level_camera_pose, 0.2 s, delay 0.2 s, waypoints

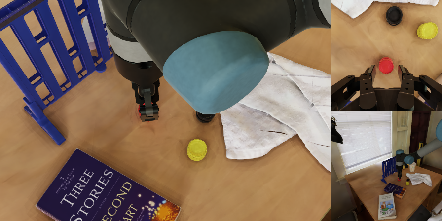R -27 483 263, 0 100 -1, 14 -1 -99, 42. Camera 536, 1 89 45, 100 -1 0
R493621316500600499514499401042

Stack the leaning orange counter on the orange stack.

R496603313500600499514499401042
